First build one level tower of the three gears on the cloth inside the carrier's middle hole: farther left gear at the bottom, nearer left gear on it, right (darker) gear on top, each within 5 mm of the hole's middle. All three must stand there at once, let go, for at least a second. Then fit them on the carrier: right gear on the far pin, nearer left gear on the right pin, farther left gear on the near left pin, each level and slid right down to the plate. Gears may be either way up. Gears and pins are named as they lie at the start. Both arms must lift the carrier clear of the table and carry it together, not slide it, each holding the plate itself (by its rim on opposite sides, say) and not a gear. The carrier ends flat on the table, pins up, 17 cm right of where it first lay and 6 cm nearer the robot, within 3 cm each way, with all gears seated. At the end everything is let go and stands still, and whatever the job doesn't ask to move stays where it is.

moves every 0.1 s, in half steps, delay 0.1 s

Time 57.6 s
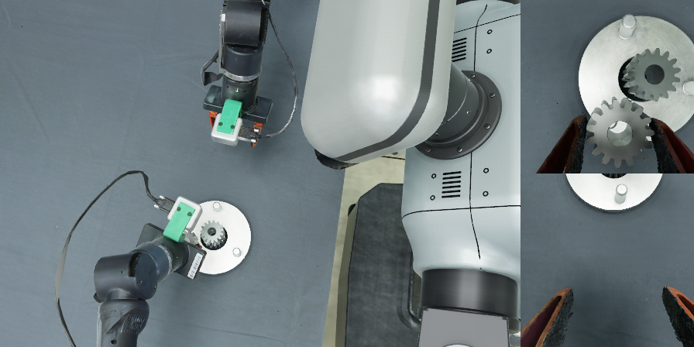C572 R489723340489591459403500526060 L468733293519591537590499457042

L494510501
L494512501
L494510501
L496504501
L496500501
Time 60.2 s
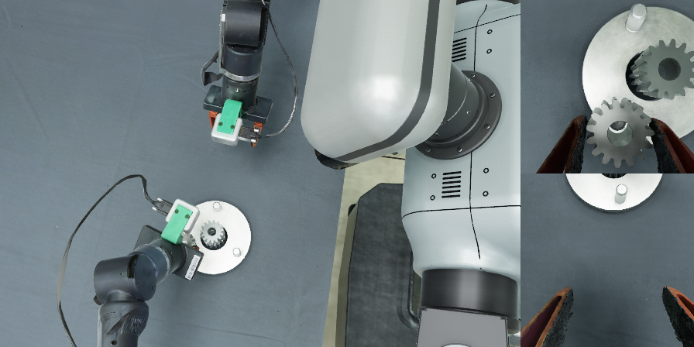C572 R489723340489591459403500526060 L467736293518591538590500457042

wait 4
L500502498
L498504498
L498508500
L498508500
L500504502
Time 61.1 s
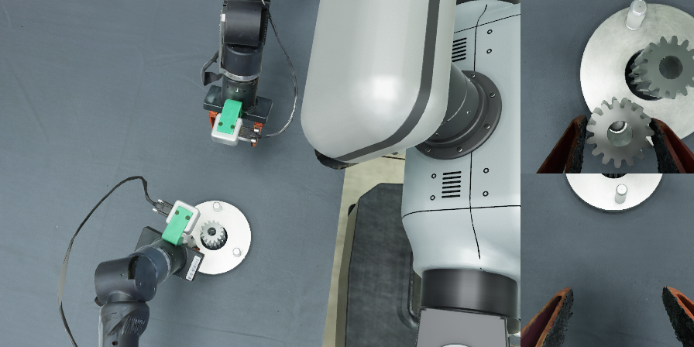C572 R489723340489591459403500526060 L467738293519591537590499457042

hold
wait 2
L500506500
L500512500
L500518500
L500518500
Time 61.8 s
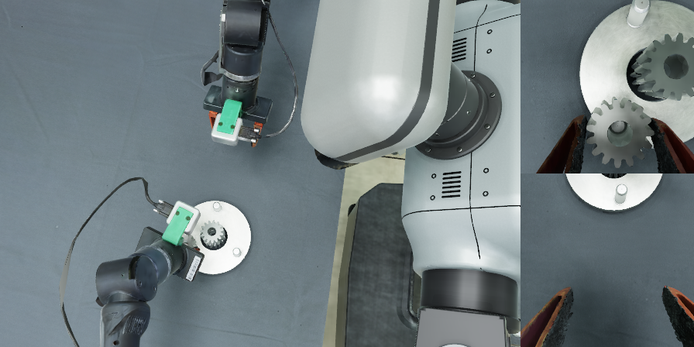C572 R489723340489591459403500526060 L467739293519591538590499457042

L500516502
L502510500
L502508500
L500510500
L500512500
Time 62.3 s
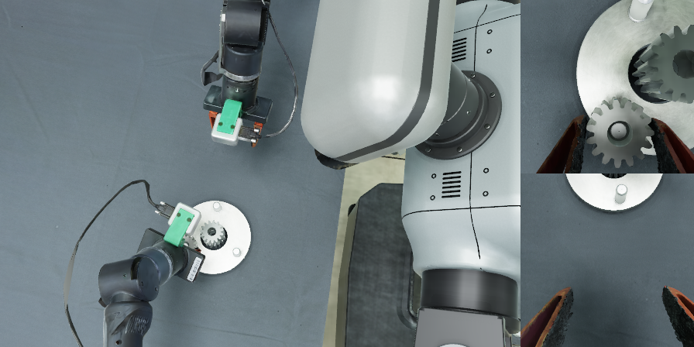C572 R489723340489591459403500526060 L467742293519591538590499457042

L500512500
L500510500
L500506500
hold
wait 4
L500502500500500500514
